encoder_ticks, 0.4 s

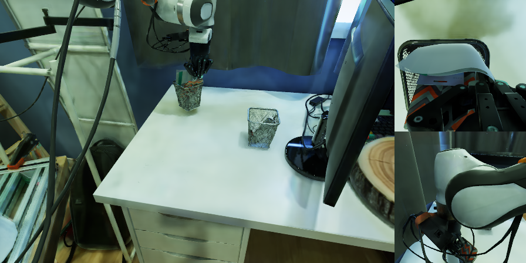R joints 31 59 17 -61 -11 117 113, 566 520 127, -7 3 -100, 91 40 -6, 5. Camera 334 -312 485, 22 79 -57, 96 -27 -2
2404,2722,2241,1356,1923,3378,3331,5

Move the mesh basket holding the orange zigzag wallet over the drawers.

2404,2715,2245,1357,1931,3369,3331,0
